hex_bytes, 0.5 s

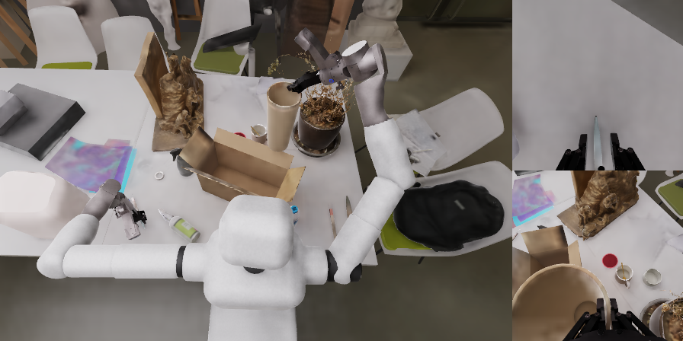R 126 647 695, -60 70 38, 56 4 83, 6. L -515 1185 391, 7 99 -12, -87 0 -48, 28. Camera 1215, 1 87 49, 100 -1 0

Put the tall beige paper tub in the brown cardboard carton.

8E162F9978BB7EC74BFFF800800800800800800984
